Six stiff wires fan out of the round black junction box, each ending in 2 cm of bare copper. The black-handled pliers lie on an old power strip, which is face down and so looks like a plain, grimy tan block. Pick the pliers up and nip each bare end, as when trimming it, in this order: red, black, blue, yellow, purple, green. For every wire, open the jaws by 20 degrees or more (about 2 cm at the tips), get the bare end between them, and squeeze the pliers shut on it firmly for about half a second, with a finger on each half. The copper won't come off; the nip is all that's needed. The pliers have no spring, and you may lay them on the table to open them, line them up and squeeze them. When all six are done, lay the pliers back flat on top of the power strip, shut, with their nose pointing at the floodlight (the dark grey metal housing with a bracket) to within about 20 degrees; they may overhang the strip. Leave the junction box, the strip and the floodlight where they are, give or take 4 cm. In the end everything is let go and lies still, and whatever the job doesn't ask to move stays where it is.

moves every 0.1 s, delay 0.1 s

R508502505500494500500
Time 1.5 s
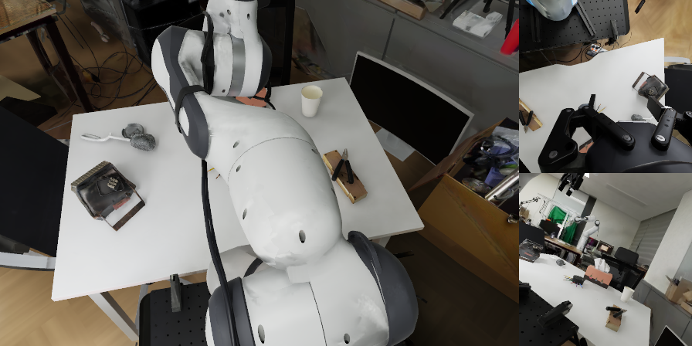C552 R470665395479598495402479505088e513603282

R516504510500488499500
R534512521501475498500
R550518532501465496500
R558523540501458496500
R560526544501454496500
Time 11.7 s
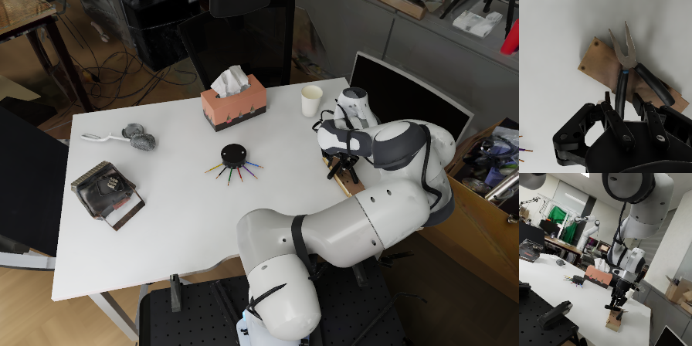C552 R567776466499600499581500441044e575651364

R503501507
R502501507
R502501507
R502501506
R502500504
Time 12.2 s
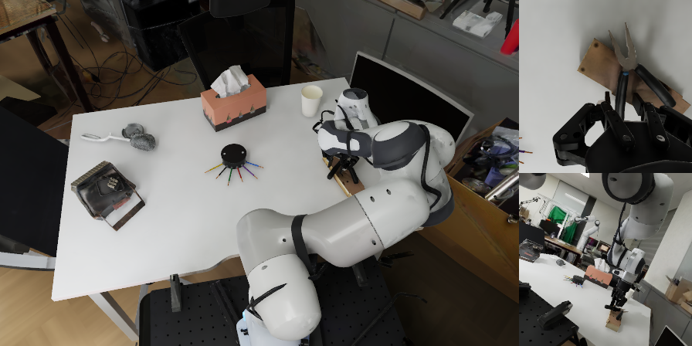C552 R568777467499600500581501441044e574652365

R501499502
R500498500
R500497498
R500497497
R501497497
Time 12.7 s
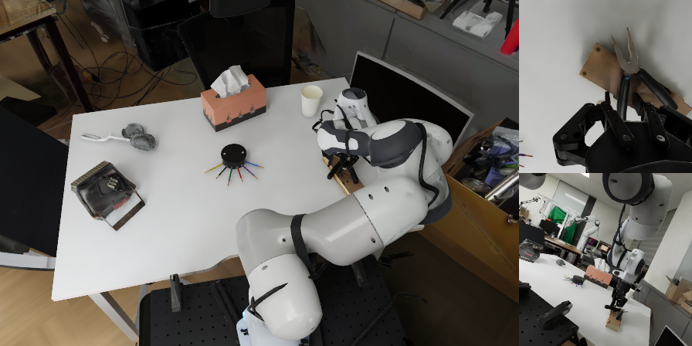C552 R568777468500600500581501441044e574652366

R500498498
R499499498
R498500498
R498500497
R498500498
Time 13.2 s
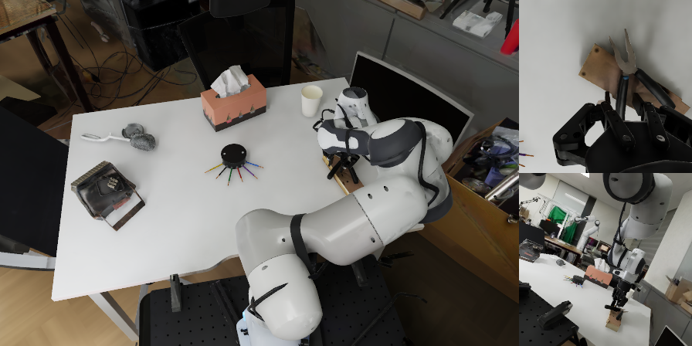C552 R568777468500600500580500440044e574651366

R499500498
hold
hold
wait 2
R502500499500498500482
R503500498500496500482
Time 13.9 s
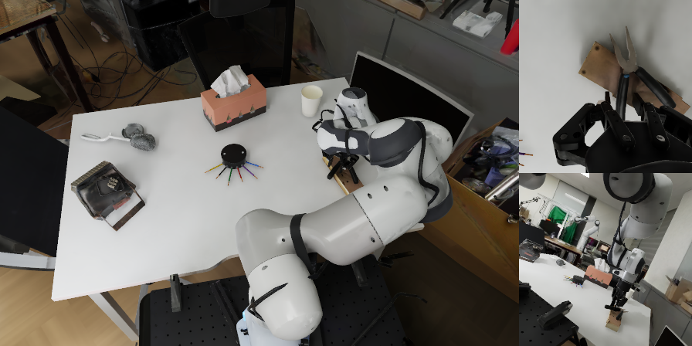C552 R568777468500600500581500441042e573651366

R503500498500496500460
R502500498500497500468
R501500499500497500477
R501499499500498500481
R501490499500498500481
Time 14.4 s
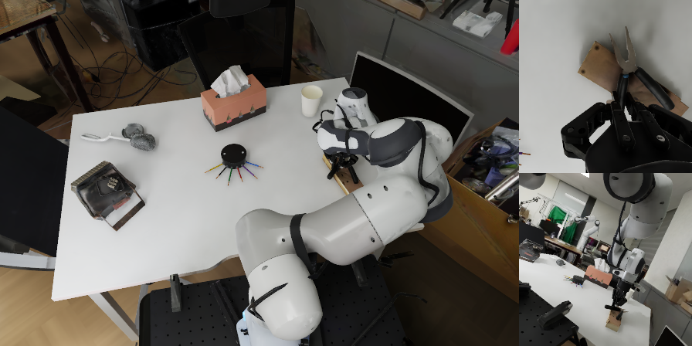C552 R568777467500600500582500443018e573650365

R502481500500499500481
R501474501
R499470501
R485468494499497500490
R471469487499495500490
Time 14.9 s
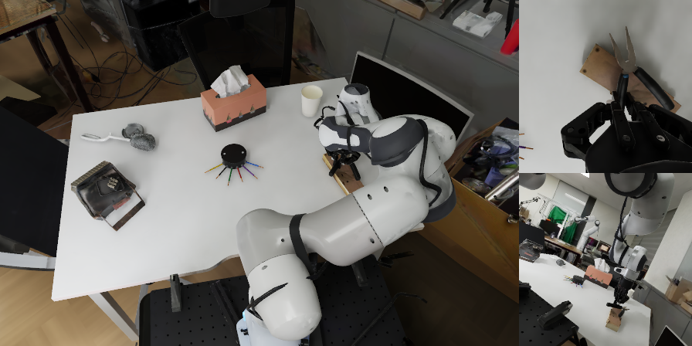C552 R569771468500600501583500444018e573646364

R448474476498491500490
R431480468498489500490
R421486463499488500490e482461495
R418489463500488499490e478461499
R419491463501488498490
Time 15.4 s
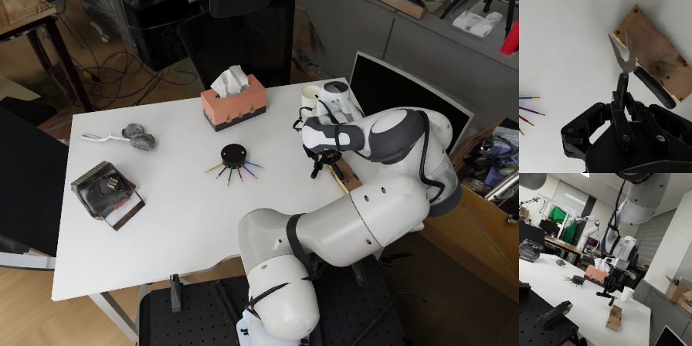C552 R544766458497600499590502457018e570638362

R420490465501488497490
R421490469502488496490
R421490472503487496490
R421494474504487496490e468476518
R421497475504487496490e466480522
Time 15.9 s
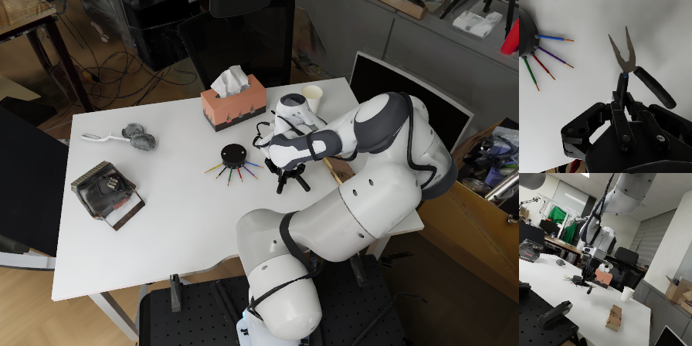C552 R516766444496600496596502473018e563630364

R423507477504488496490
R426517479504488496490
R444529488505491497490
R460538496505494499490
R477534506504498500490e487523530
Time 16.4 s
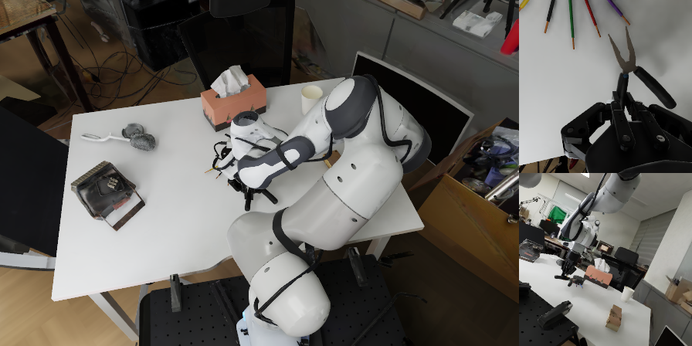C552 R488773430502600497600498490018e553629375

R486529512504500502490e494524523
R490519517504502502490
R490510518504502502490
R489505517504502502490
R488502517504501502490
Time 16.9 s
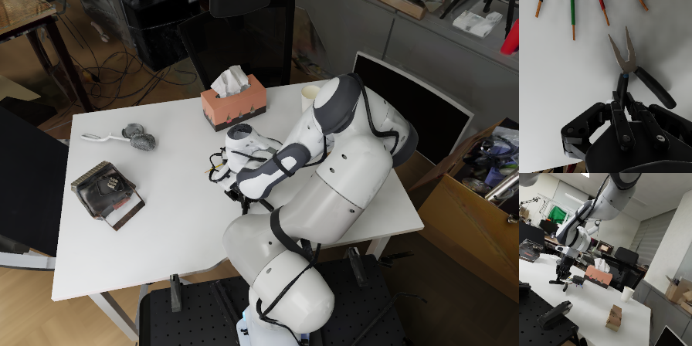C552 R488780429502600496600498491018e550632381

R489502516504501502490
R489502515504501502490
R490502512503501502490
R492502508
R495501505
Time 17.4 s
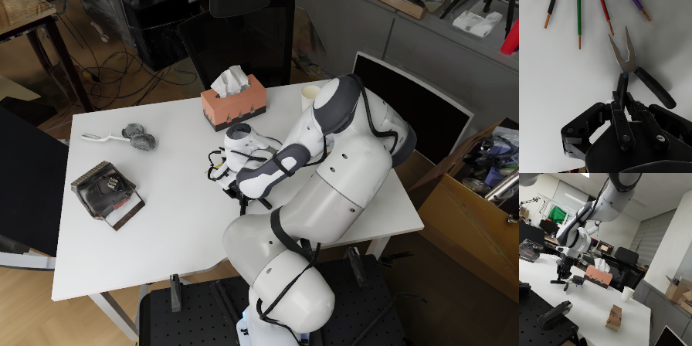C552 R486781432500600499600499490018e550634381

R498500502
hold
R501498499
R501498499
R501498499
R501498499
R501498499
R501498499
R502498499
R502498499
R502498498
R500502497500502499490
R497506496500504499490
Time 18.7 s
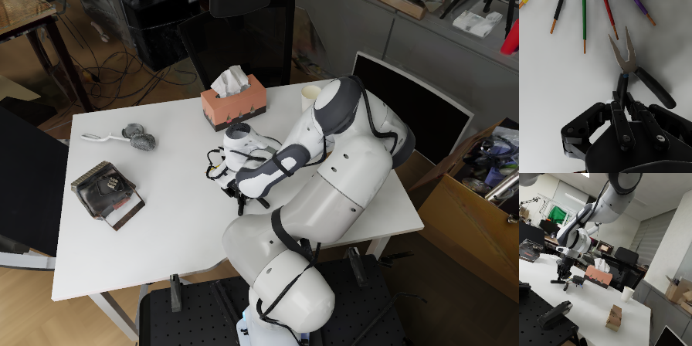C552 R484781434499600500599501489018e550635382

R496509499500504499490
R496512502
R497511501
R498509500
R498508501
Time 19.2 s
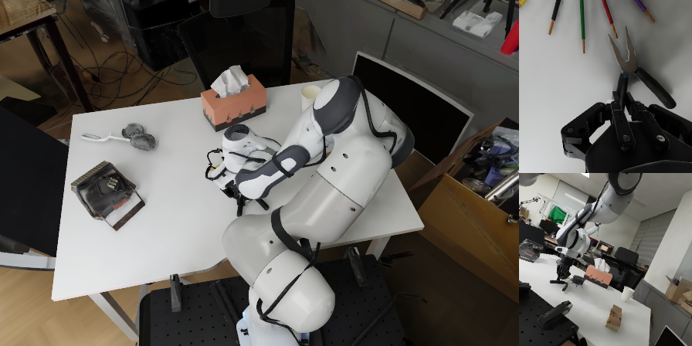C552 R484782433500600500599500486018e550635383

R499508501
R499508501
R499508501
R499508501499500500517
R498507502499500500517
R498497501500500500517
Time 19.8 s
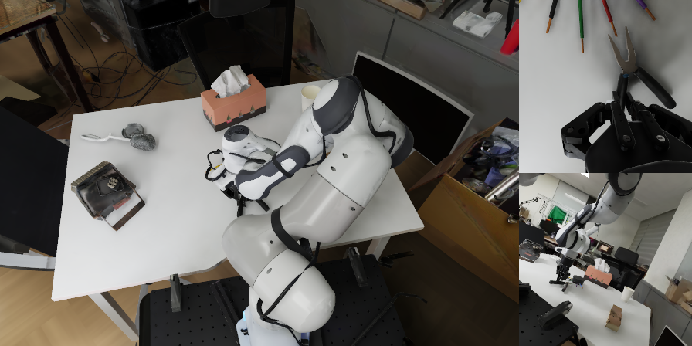C552 R484782433500600500599500486022e550636383

R499487499500500500510
R500479497
R501472497
R507475498499494499519
R513480499498487499519
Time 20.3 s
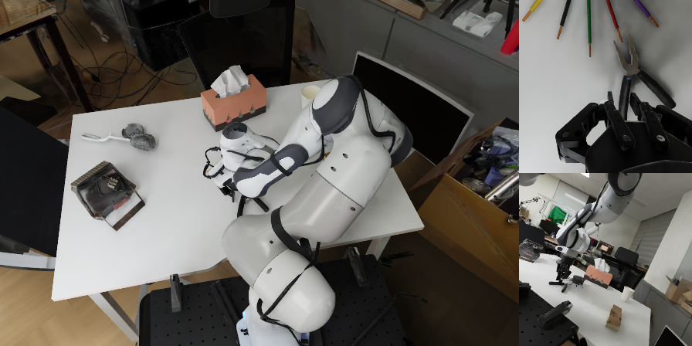C552 R481779435499600502599502486038e550635383

R518487499498479498535
R519492499497476499525e503490490
R519495500497474499531e504493492
R519497501497473499522
R517499501498477499513
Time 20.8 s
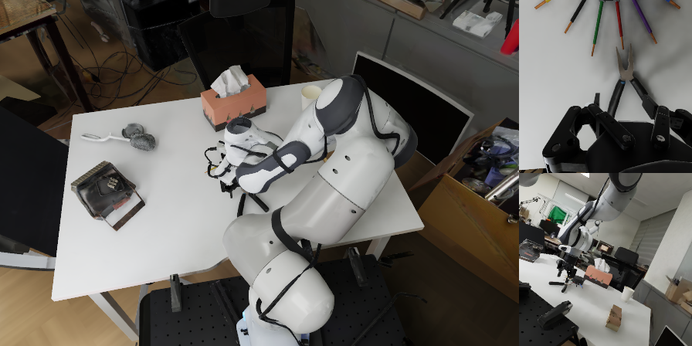C552 R486777438499600502599500514084e551634381

R515500500497482499500
R512508499497488499500
R510516499497493500500
R507521499497496500500
R503523500498496501500
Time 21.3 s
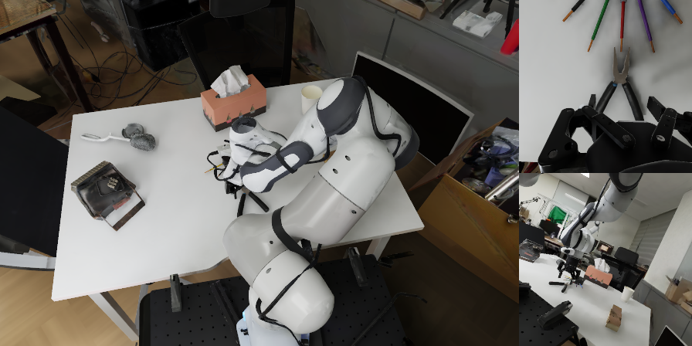C552 R490780439501600501596499526088e551635381

R498518498498496501500
R496513496499497501500
R497507496
R499503498
hold
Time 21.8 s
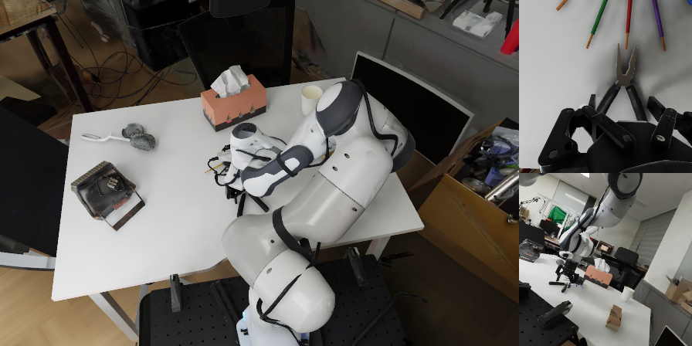C552 R489785438501600500596499528088e552639383

hold
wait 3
R500500499500499501487
R500500499500499501487
R500499499500499501478
R500499499500499501488
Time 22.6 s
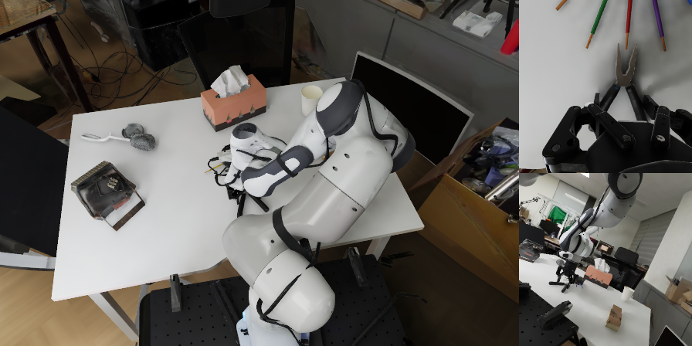C552 R489785438500600500596500528075e552639383

R500498499500499500460
R501498499499499500460
R501498499499500500460
R501498499499500500460
R501498498499500500460
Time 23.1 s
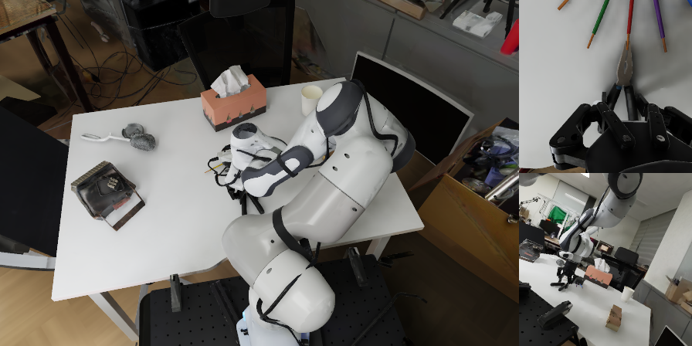C552 R489785438500600500596500529054e552639383

R501498498499500500460
R501498498
R501498498
R500498498
R500498498
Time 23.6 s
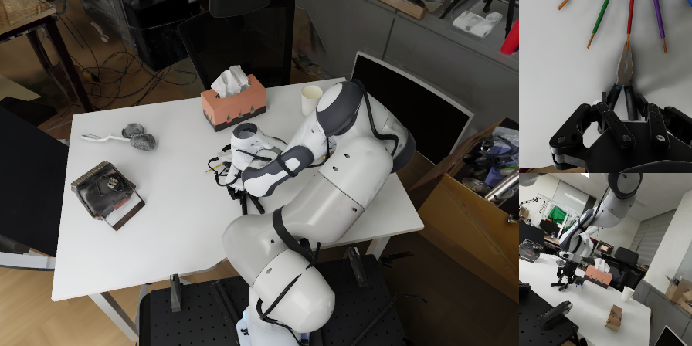C552 R489785438500600500595500530054e552639383

R500497498500501500516
R500496498500501500516
R500488497500501500516
R501479496500501500511
R502473496
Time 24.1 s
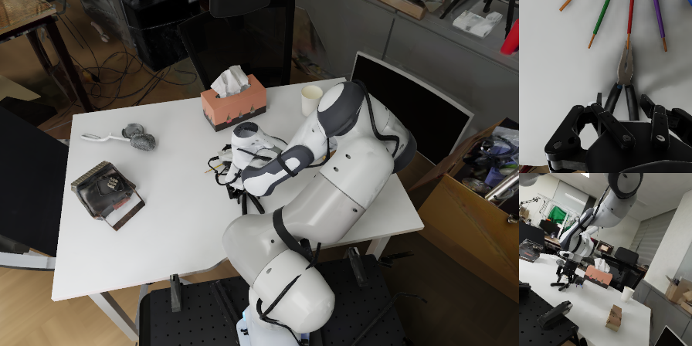C552 R488783438498600499596502529070e552637382

R504470497
R503478491500504497482
R500486484500509496482
R497494476500514496469
R495499471500518497479
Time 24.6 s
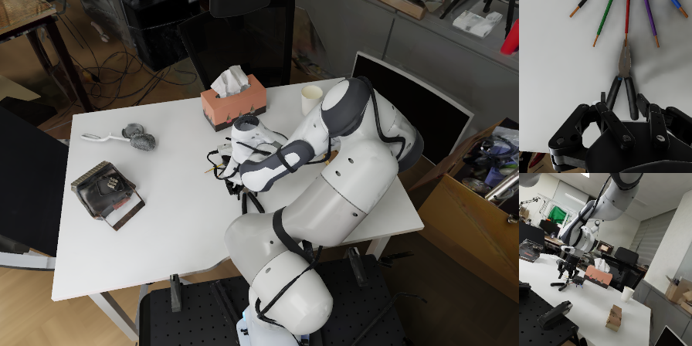C552 R488777434498600498597503523050e553632378

R495501476501517497487
R497503483503514498500e486487501
R498503493504509498500e486490504
R499504499504505498500
R500507504504503497500
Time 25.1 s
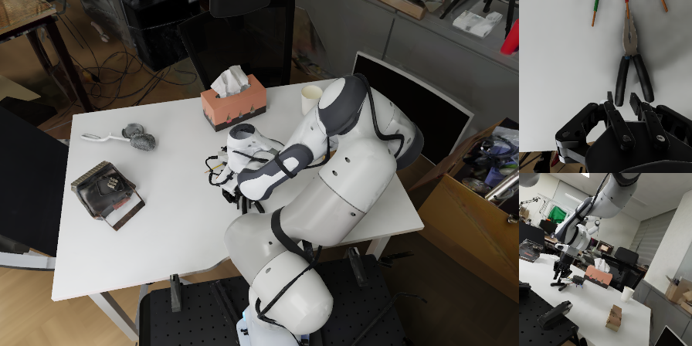C552 R486778426498600496600502508036e551631378

R499510507504502497500
R499515509504501498500
R499518512505501498500
R500516510504501499500
R500514507504502500500
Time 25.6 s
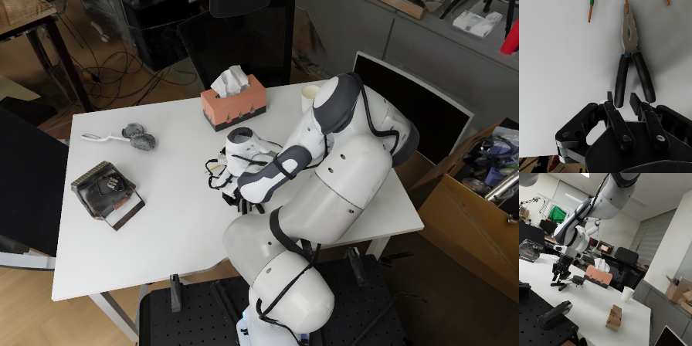C552 R487781426501600497600500508036e550631380

R498511506503502501500
R498509506504502501500
R496507507504501501500
R496506508504501500500
R496506507503501500500
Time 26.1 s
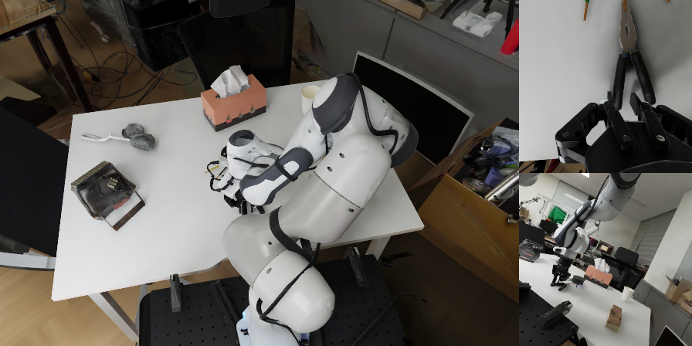C552 R487782426500600497600500508036e549632381

R496506507503501500500
R496506506
R497505505
R498503503
R499501502
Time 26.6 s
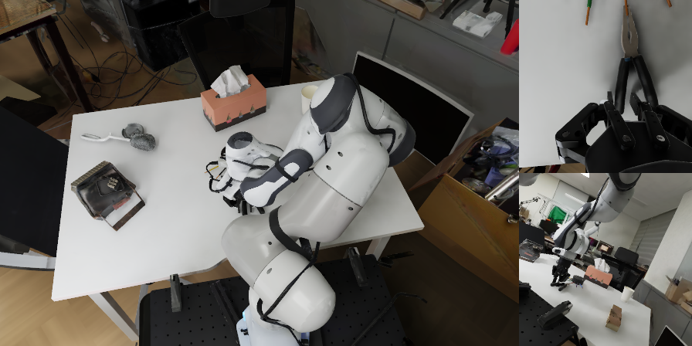C552 R486784427500600500600500507036e549633382

hold
hold
hold
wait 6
R501499499500499500483
R502499499500499500483
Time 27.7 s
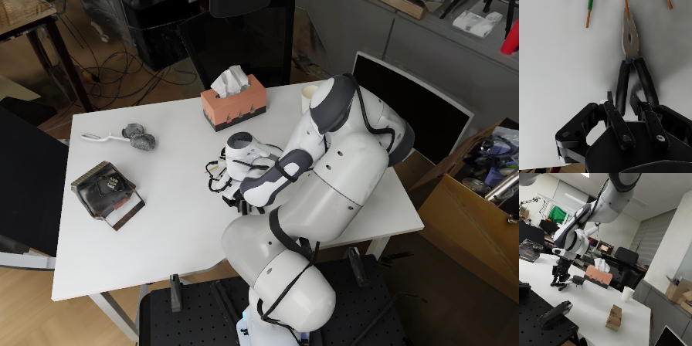C552 R486784428500600500600500507034e549633382

R502499499500499500466
R502499499500499500476
R498499500500505502480
R493499500500512503480
R486499502500524503480
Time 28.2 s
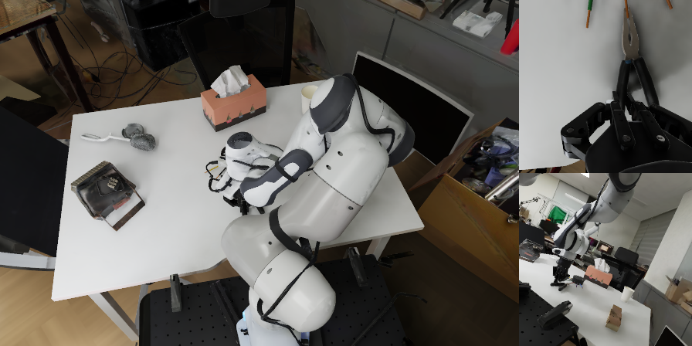C552 R486784428499600500600501504019e548633382

R480500503500533502490
R478500505499534501490
R478501507499531500490
R483500507499522500490
R488499506499513500490e491501506
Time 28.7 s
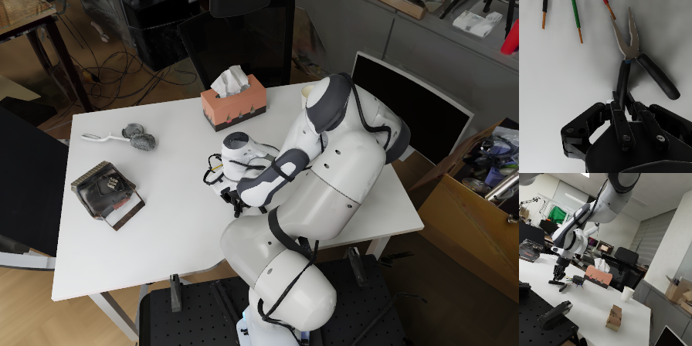C552 R480784429498600501595503469019e547634384

R493490503499507499490e491492500
R496482501498505497490
R492480504498506497490
R488479506499507497490
R479481508499511496490
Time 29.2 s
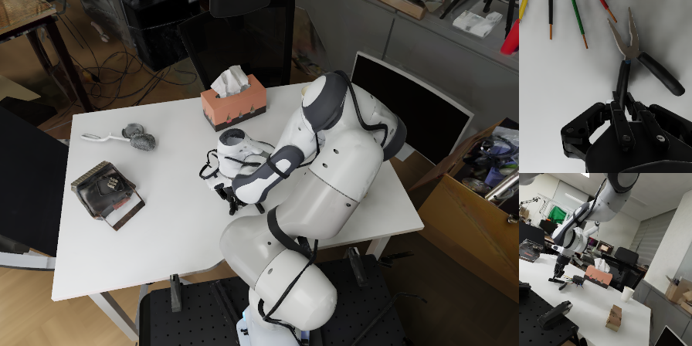C552 R477780430496600501593504463019e544633385

R470483509499515496490
R454487513498521496490
R441490518498526496490
R430494522498531496490e446508528
R423498524498534497490e441514530
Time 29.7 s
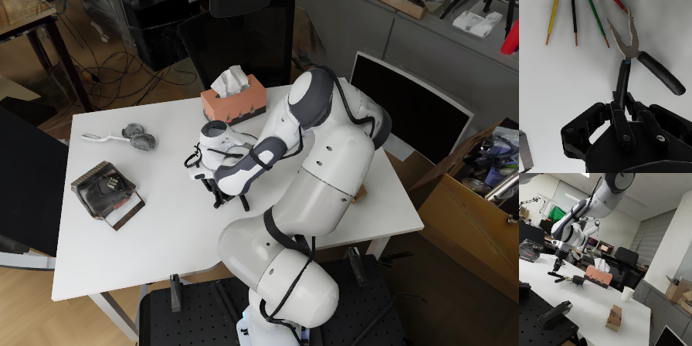C552 R461776434497600501581503441019e535632389

R429505523498530497490
R440511521498526497490
R460514516498520498490
R475515512497515499490
R488517507497510499490
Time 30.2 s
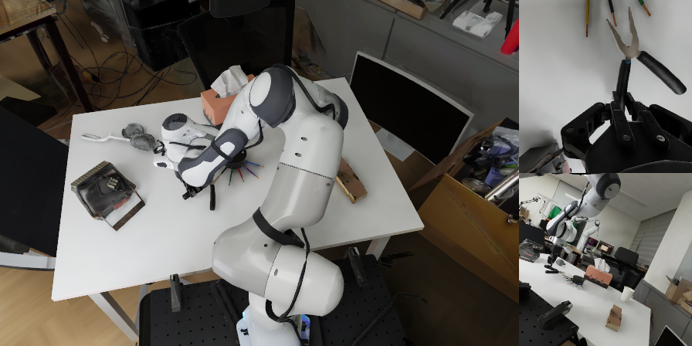C552 R439777440498600503562503421019e519636396

R496518504497507498490
R498514502497505498490
R498510502497504498490
R497505502498503498490
R498503502498502498490
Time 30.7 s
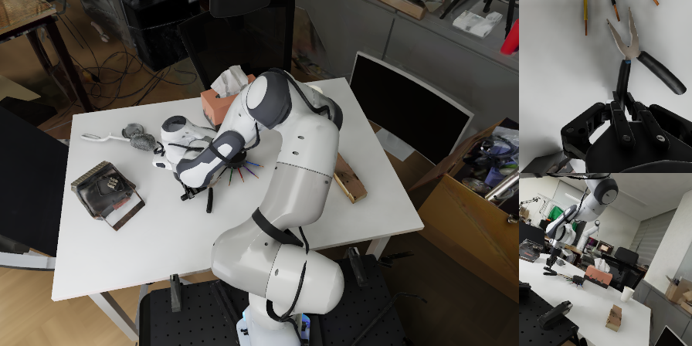C552 R438781441498600501558502419019e518640398

R498502501499502498490
R498502500499502498490
R498502500498502498490
R499502499
hold
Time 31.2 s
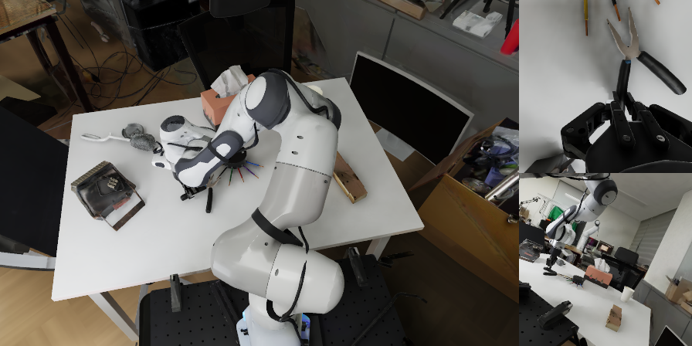C552 R438781441500600500557500418019e517641399

hold
hold
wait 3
R499505504500502500490
R497511508500504500490
R498510506500504500490
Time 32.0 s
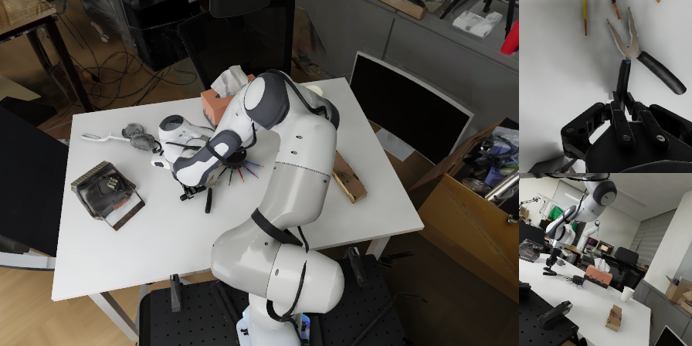C552 R438782442500600499555500417019e517642399

R498507503500503500490
R498503500
hold
hold
hold
R498500500501501500516
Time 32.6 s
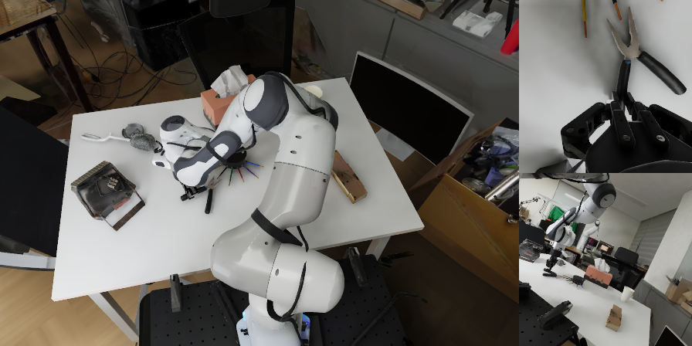C552 R438784442500600499554499416019e516643400

R499500500501501500516
R499492500501500500516
R500483500501500500509
R501476500
R502470500
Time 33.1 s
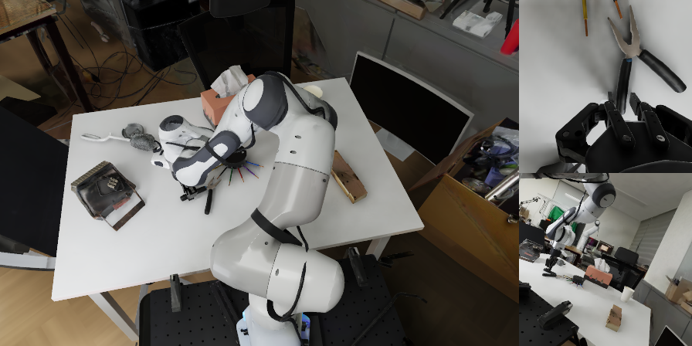C552 R436782443499600500553500415035e516642399

R513475499500492499519
R522482497500484499519
R531490496499476499535
R535495495499472499525
R536498496499470500532e523491491
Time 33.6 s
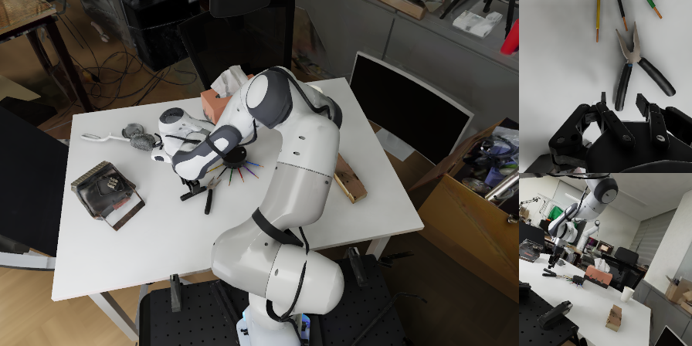C552 R441777445500600500565500424066e519639397

R535498496500469500522
R528499497500473500513
R523500497501477500500
R515507499501484501500
R511515500502489501500
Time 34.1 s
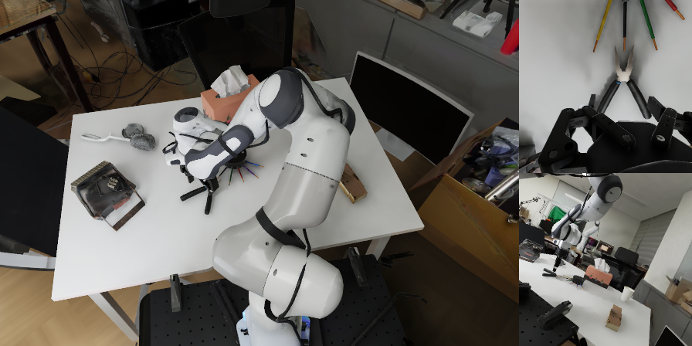C552 R449778445501600498583498444088e524639396

R507519501502493501500
R502522501501494502500
R498519498501495502500
R495515498501496502500
R495510499501496502500
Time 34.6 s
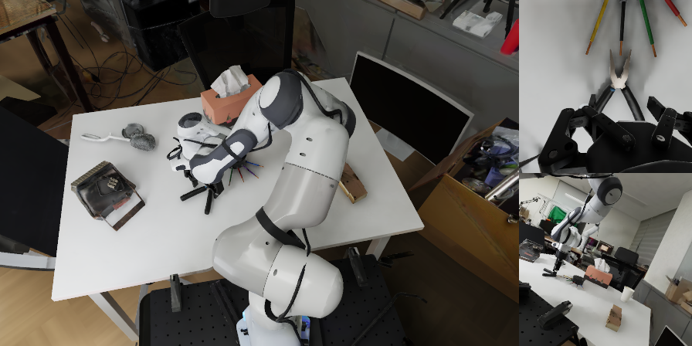C552 R452784444502600498585497447088e524641397

R496506501502497503500
R497504502502497503500
R498504503502497502500
R498504502502497502500
R498504502502497502500
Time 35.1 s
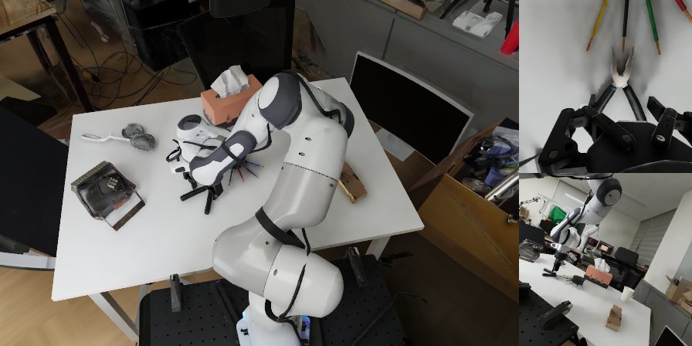C552 R451784444502600499585498448088e524642398

R498503501501498502500
R499503500
hold
hold
hold
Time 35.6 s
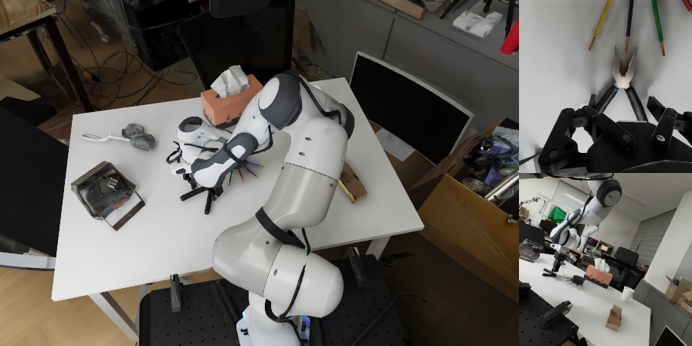C552 R451785444500600500586500449088e524642398

hold
hold
hold
hold
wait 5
R499499499500500500487
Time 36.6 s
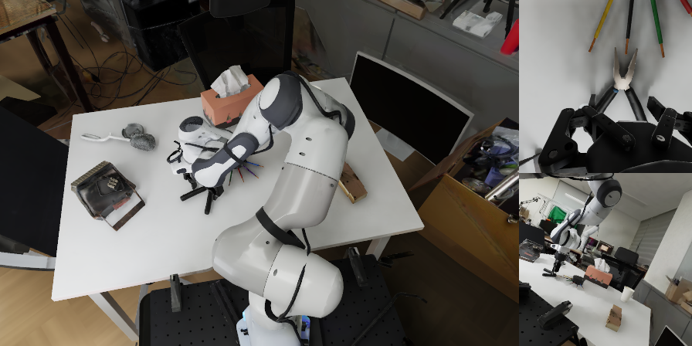C552 R451785444500600500586500450088e525642398

R499499499500500500487
R499498499500500500478
R500499499500500500488
R500498499500500500460
R501498499500500500460
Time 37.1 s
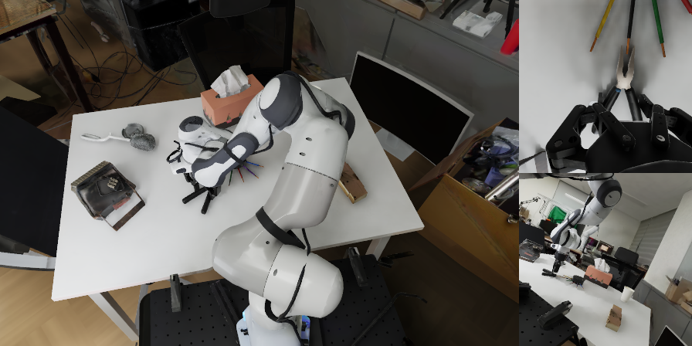C552 R451785444500600500586500450064e525642398

R501498499500500500460
R501499499500500500460
R501499499500500500460
R501499499500500500460
R501499499500500500460
